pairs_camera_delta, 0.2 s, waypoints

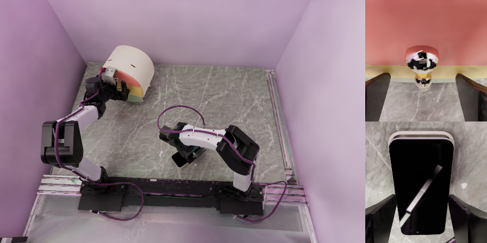R 23 149 986, 31 23 92, 61 70 -38, 72. L -313 -167 1026, 27 -60 75, 96 26 -14, 89. Camera 974, 1 -47 -88

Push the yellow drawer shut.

R: position x=+0 y=+0 z=+0 rotation rx=+0.1 ry=+0.0 rz=+0.0 grip=-14 | L: position x=+0 y=+0 z=+0 rotation rx=+0.1 ry=+0.0 rz=+0.0 grip=+1
